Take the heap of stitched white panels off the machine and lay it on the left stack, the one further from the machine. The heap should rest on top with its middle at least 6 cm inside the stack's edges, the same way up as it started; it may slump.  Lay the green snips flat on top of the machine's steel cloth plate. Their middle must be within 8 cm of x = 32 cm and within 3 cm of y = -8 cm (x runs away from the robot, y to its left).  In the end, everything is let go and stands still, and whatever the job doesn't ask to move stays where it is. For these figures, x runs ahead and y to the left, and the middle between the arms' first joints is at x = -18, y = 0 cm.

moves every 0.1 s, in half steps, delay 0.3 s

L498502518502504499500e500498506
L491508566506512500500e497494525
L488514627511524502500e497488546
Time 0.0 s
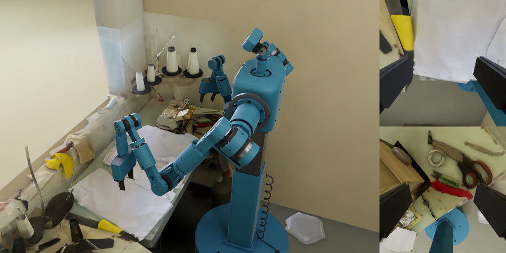C534 R529786754477596513588515546072e564777712 L435781561500600500534501594072e477763541

L498518681515534500500e498480565
L519520718519540499500e499474580
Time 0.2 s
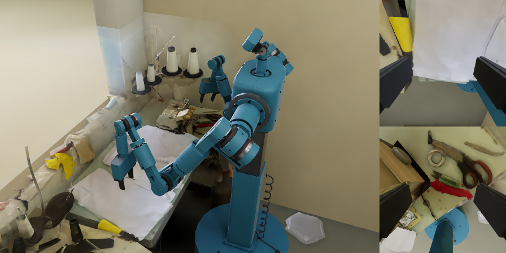C534 R529786754477596513588515546072e564777712 L434782565499600501537499593072e477763542

L541518737523542498500e504470587
L564514739523542498500e505464590
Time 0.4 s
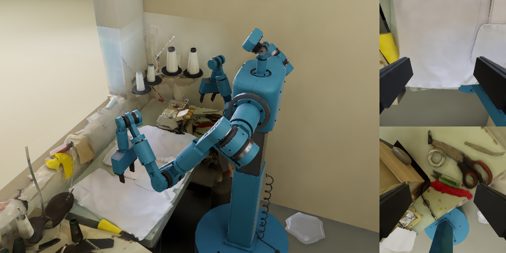C534 R529786754477596513588515546072e564777712 L433785587500600509550493586072e476761549

L580508722519538499500e508460587
L589504695516532498500e512460579
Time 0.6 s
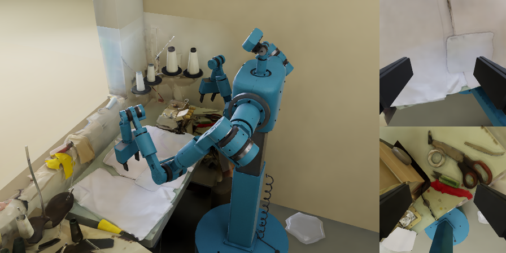C534 R529786754477596513588515546072e564777712 L437787613503598518563484576072e477758558

L584504658514524497500e512464568
L566502614510518498500e512472551
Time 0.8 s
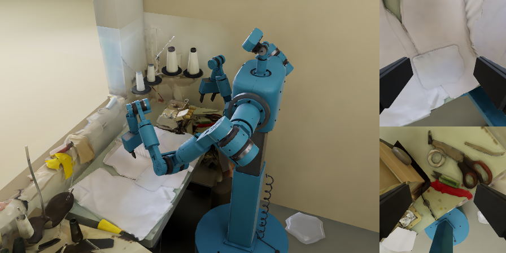C534 R529786754477596513588515546072e564777712 L446789639507596525574478564072e478754567

L538500565504510500500e507482529
L513498523e503492512
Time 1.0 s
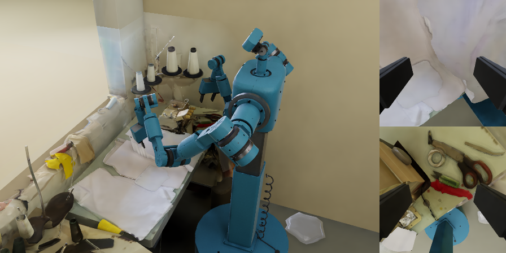C534 R529786754477596513588515546072e564777712 L456789657512595530579473555072e479750574

L501496504
hold
